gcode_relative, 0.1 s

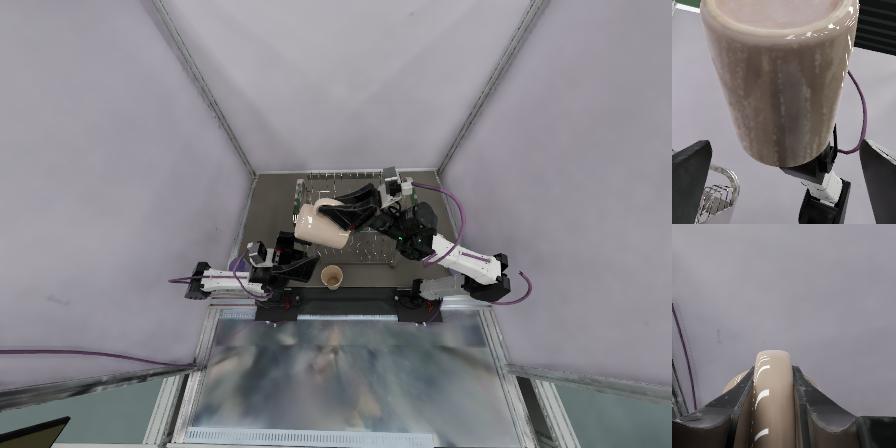R 94 50 589, 13 82 56, 98 -2 -20, 18. L 57 92 468, 31 -46 83, -95 -8 31, 92. Camera -165 14 960, 50 3 -87, 1 -100 -3

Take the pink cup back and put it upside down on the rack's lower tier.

T1 G91 G1 X0.0 Y0.0 Z0.0 A0.0 B0.0 C0.0 S0.0
T2 G91 G1 X3.8 Y-4.9 Z9.6 A-0.2 B0.1 C-0.1 S92.0
